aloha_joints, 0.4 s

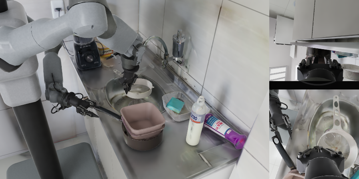R joints 62 53 -117 101 50 -14 -45, 450 -138 121, 0 23 -97, 95 31 7, 5. L joints 24 -58 84 -100 148 27 43, 301 -148 46, 60 -79 -10, 79 61 -9, 47. Camera 112 -1018 838, 32 74 -59, 92 -40 0
[0.412, -1.020, 1.469, -1.754, 2.592, 0.472, 0.751, 0.52, 1.076, 0.924, -2.034, 1.766, 0.878, -0.236, -0.779, 0.06]

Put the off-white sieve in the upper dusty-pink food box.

[0.412, -1.020, 1.469, -1.754, 2.592, 0.472, 0.751, 0.53, 1.212, 0.808, -2.094, 1.765, 0.780, -0.064, -0.930, 0.00]
